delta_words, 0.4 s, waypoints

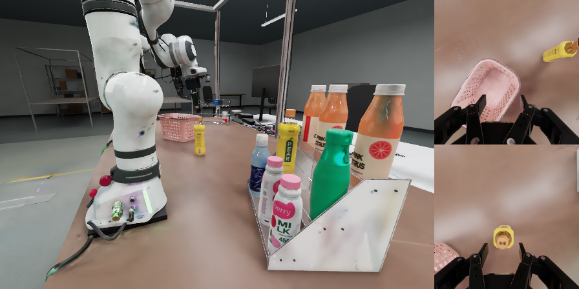R -99 126 1027, 18 98 1, 4 0 -100, 62. L -237 52 1283, 15 99 0, -2 0 -100, 68. Camera 377, 0 29 96, 100 0 0

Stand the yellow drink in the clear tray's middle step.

R right 2 down 52 away 4 cw 1 open 1 L right 0 tipaway 0 close 1
